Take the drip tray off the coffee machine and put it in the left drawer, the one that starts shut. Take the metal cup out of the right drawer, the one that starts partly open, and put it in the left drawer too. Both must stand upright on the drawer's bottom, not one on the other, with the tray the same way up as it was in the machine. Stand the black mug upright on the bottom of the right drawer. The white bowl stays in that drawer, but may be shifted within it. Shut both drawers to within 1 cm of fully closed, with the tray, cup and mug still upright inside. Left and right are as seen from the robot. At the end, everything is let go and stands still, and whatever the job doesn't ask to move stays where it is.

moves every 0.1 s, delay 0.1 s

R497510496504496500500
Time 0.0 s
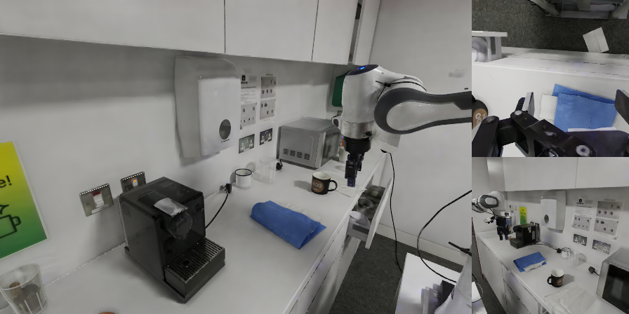C521 R597584412521596517443526422088e684520338

R493520491507491500500
R489531487512486500500
R490536485515483500500
R491538484517482500500
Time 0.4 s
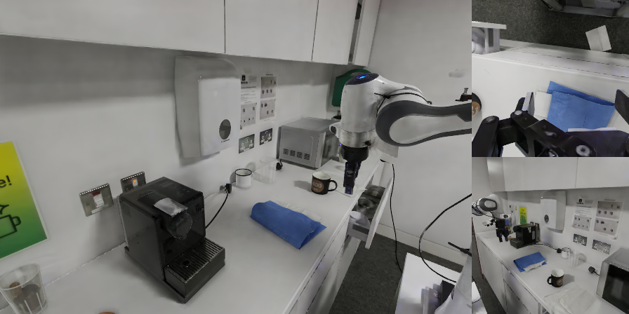C521 R593592409520595525452531418088e686520337

R493538484518483501500
R493537485518483501500
R493537486518483502500
R492536486518482502500
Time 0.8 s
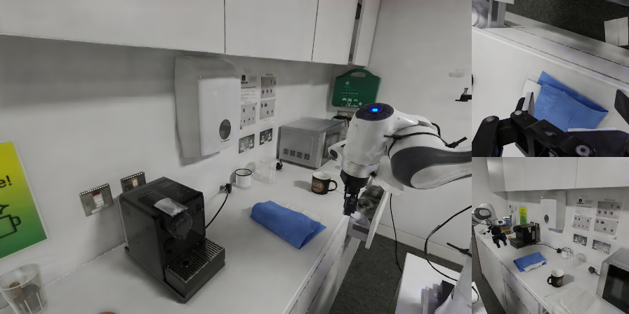C521 R588606402513589544469546417088e689522333

R491536486518482502500
R491536486518482502500
R490536486517482502500
R489536486517482502500
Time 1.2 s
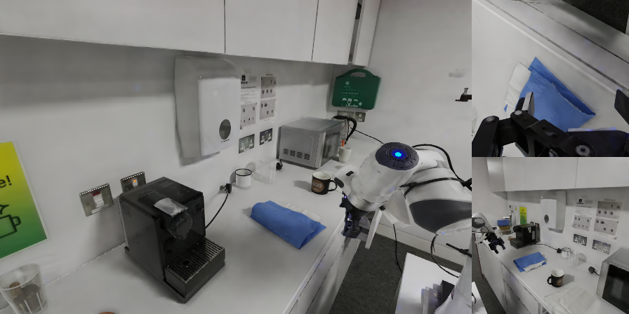C521 R585617398505581558483558420088e691524330

R488536486517482502500
R487536485516483501500
R487538486516483501500
R485538486515483501500
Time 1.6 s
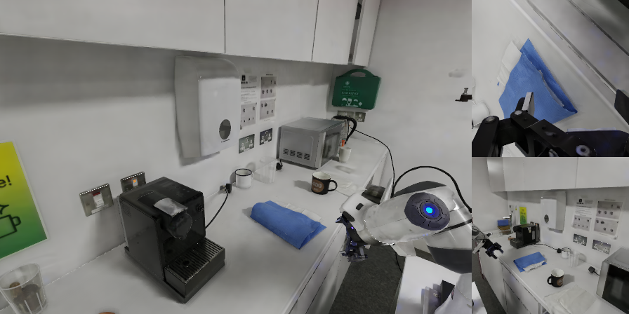C521 R582628392492570571496571429088e688525326

R484540486515483500500
R484540486514483500500e458500485
R483541485513483500500e453501486
R483542483512483500500
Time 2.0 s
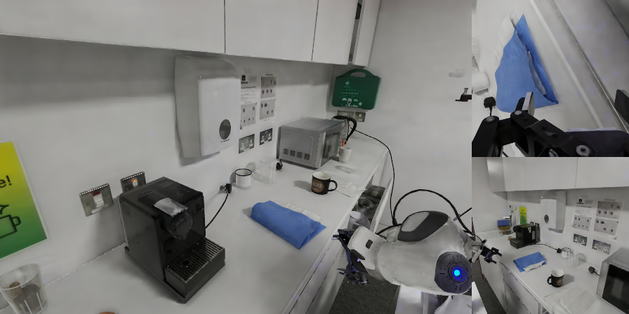C521 R578639388478557579509582444088e678526321

R482542482512483500500
R479541480512483500500
R478540480512483500500
R477539480512483501500
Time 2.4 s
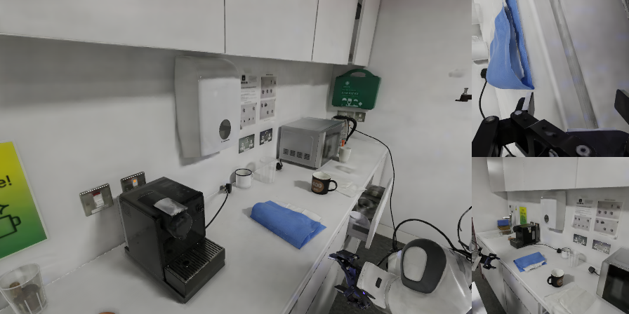C521 R575652382464546581519589458088e666530313

R478537483513483501500
R482526490511488501500e482543454
R482523495510490501500e485546456
R481521497508492501500
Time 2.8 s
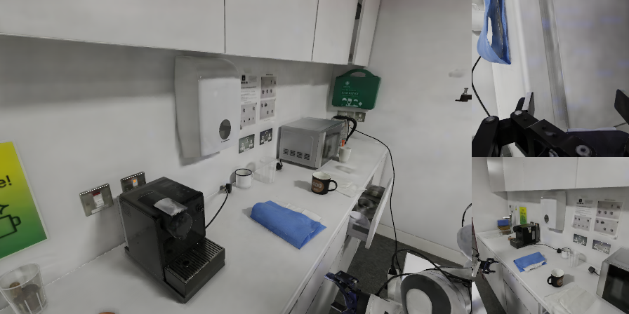C521 R571661377454538580524592470088e658539303

R480521497506492501500
R483518499505494501500
R484516501503496500500
R485514501502497500500
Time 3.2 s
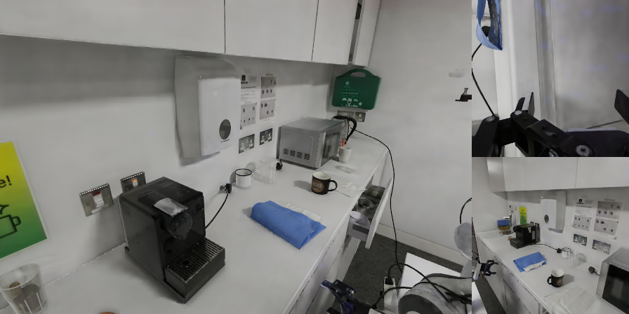C521 R568666376449533579525594476088e655548295

R486513501
R487513502
R488513502
R488513502501498500500
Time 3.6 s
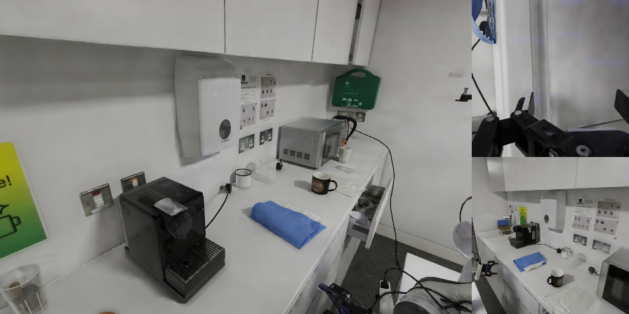C521 R566669376448533579525594478088e653552292

R488512501
R490510501
R492508501
R494506501
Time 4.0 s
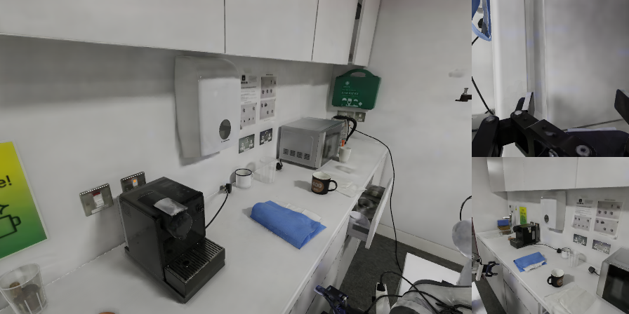C521 R564671376447532579526594479088e652555291

R495505501
R496505501
R496504501
R497503501
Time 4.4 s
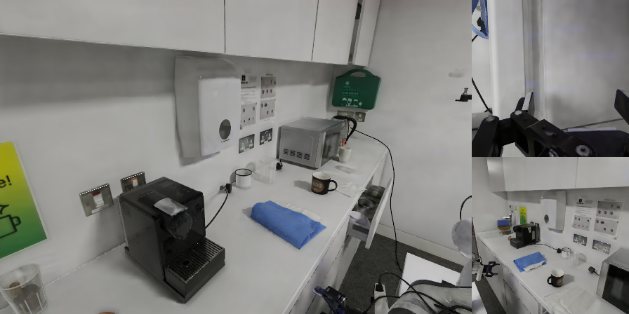C521 R563672376447532578526594479088e651557290

R498501500
hold
hold
hold
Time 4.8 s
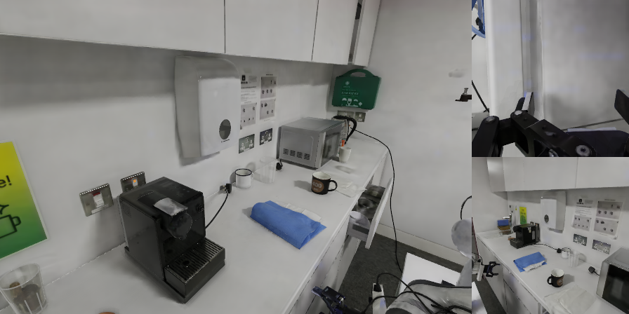C521 R562672377447532578526594479088e650558290

hold
R497501503
R493503507
R490505511
R487507513
R486507513
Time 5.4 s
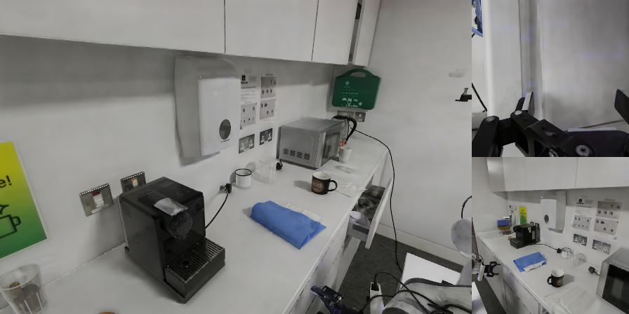C521 R561673379447532578526594478088e648559290

R486507512
R487507510
R488506509
R489507507
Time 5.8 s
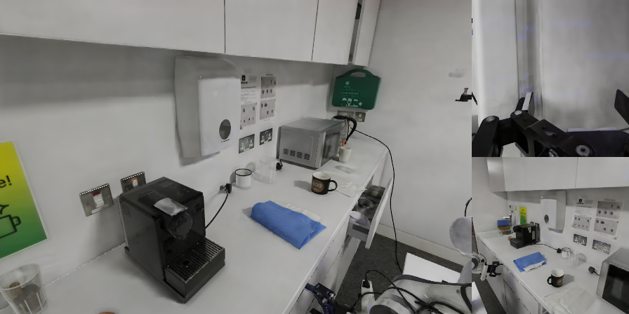C521 R557675382447533578526594478088e644563289

R490508506
R493513503
R496518501
R503517495
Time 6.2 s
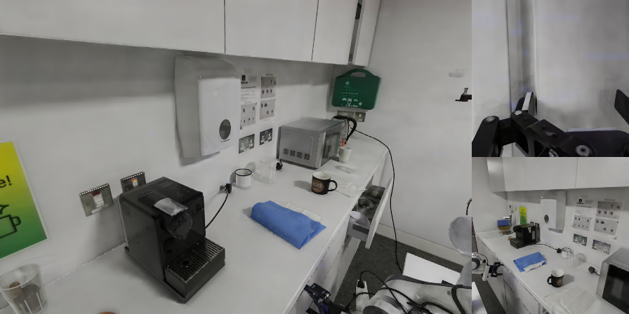C521 R555678384447532578526594479088e641566288

R510517490499500499500
R520516481497500497500
R529516474495501496500
R539515466493502492500
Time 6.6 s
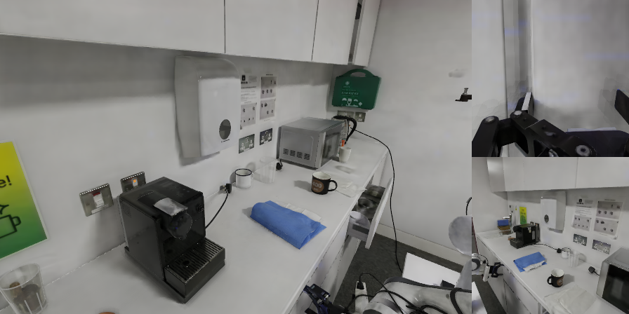C521 R556678383446531579525595480088e642567288

R548514459490502488500
R554511454487503482500
R557509452484504478500
R558507451483505476500e513416556
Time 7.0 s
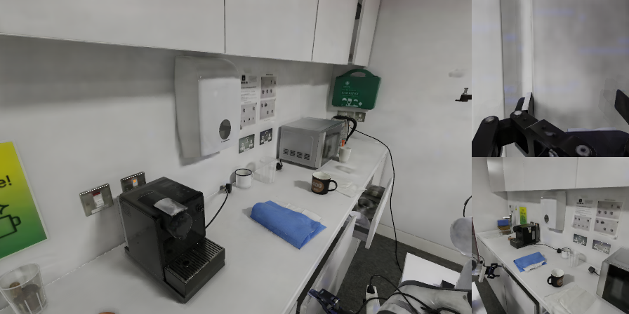C521 R564678377450538578531592475088e646558291

R558505450482505475500e509415567
R558503451482505476500
R558502451483504478500
R558501451485504480500
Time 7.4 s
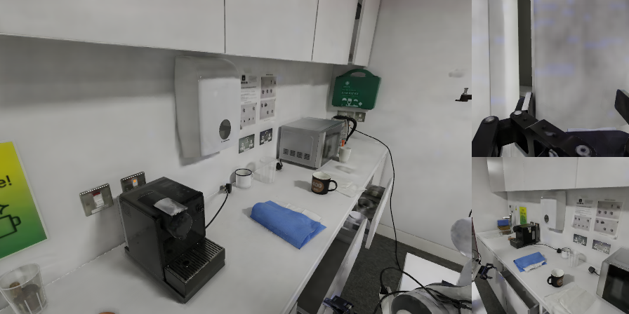C521 R575677367463555575545581463088e649541304

R558501452488503482500
R558500453490502484500
R557500454492502485500
R557500455494502486500
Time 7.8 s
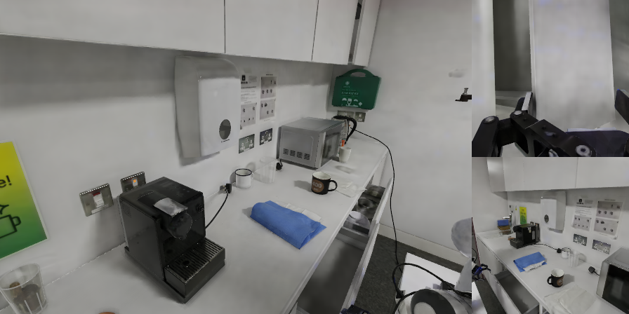C521 R586677357473565571552572454088e651529317

R555500456494502487500
R544500466495500489500
R540500469495500490500
R537500474496501490500
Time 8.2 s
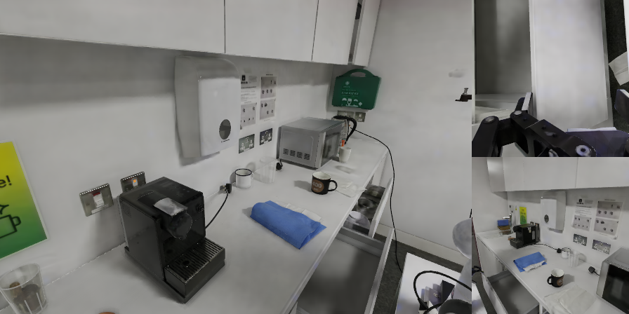C521 R596677348478569569556567451088e653525324

R536499477497501490500
R533499481498501491500
R531500482498500492500
R529500484498500492500
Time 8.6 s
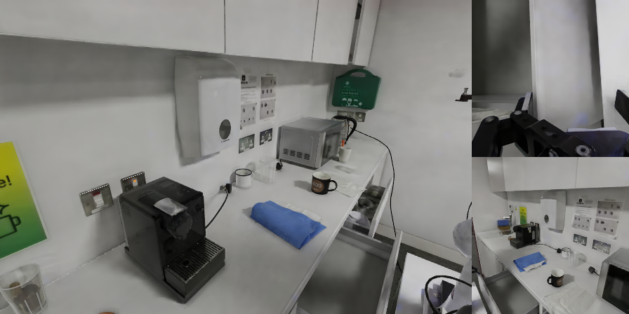C521 R601676343482570569558564450088e654524327

R527500485498500492500
R526500486498500493500
R525500487498500493500
R525500487498500493500
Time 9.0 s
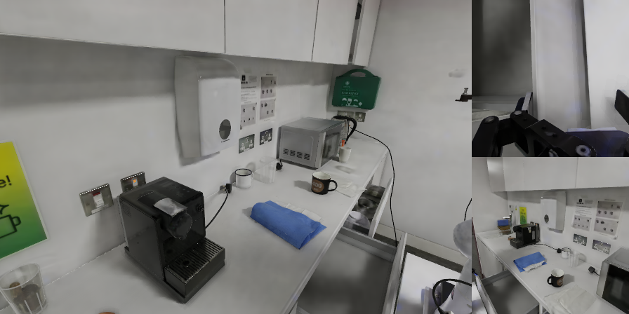C521 R604676341483571569558563449088e655523327

R525500487498500493500
R523500489498500493500
R521500491498500493500
R521500491498501494500
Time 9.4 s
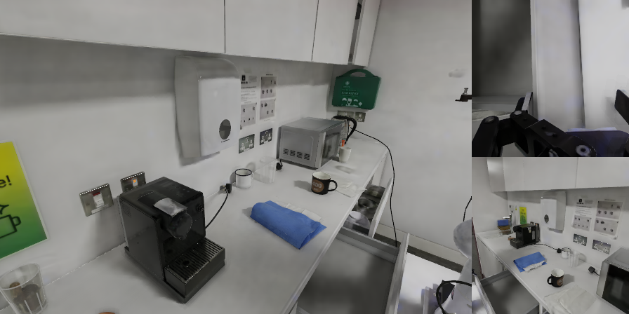C521 R605676340484571569559562449088e655523328

R520500491498501494500
R520500490497501494500
R520500491497501494500
R520500491497501494500
R520500491497501494500
R520500491497501494500
R515490492498501495500
R509479494499501496500
R502467497500500497500
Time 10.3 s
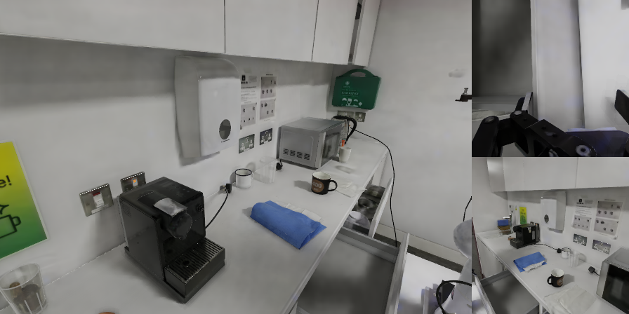C521 R605675339484571568559562449088e655522331

R495458502502500499500
R489456506502500500500
R486456508501501500500
R483460509501500501500
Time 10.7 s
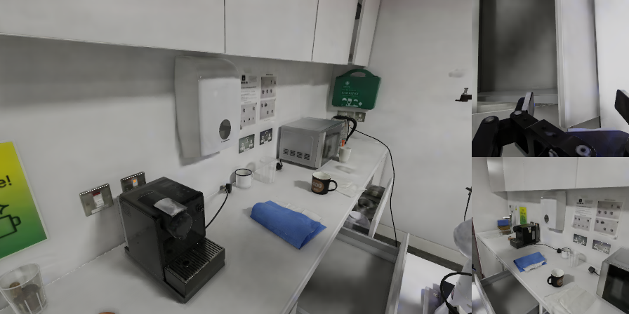C521 R600664339482569570558565451088e654519343

R480463510501500501500
R476468511501499502489
R473471511501498502489
R470474512501497502493
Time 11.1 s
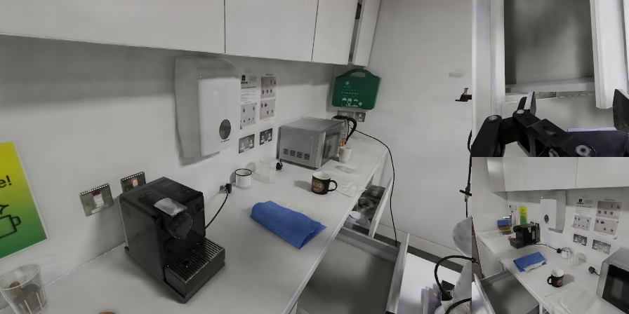C521 R590654341477567570555569452077e653518354

R468476512502496502500
R467477511502495501500
R466478511502495501500e495502521
R465478511502495501500
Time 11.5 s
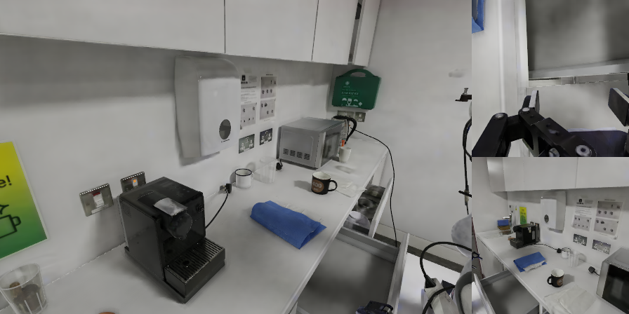C521 R578648343469565569552572455078e652518359

R465479511503495501500
R465479510503495501500
R465480509503495501500
R464480509503495501500
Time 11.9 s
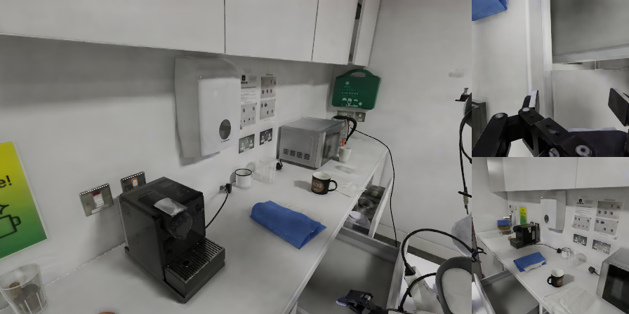C521 R565641345462563568549576458078e651518361

R463481509502495501500
R462483509502494502500e496501503
R462484508502494502500
R461486508502494502500
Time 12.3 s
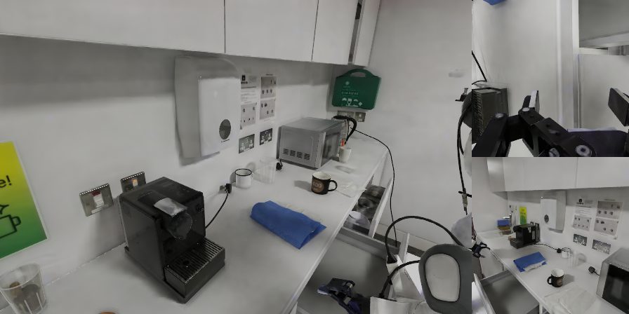C521 R553634347455559567546580461078e651518362

R461486506502494501500
R460489506503494502500
R459491508503494502500
R458497510504494503500
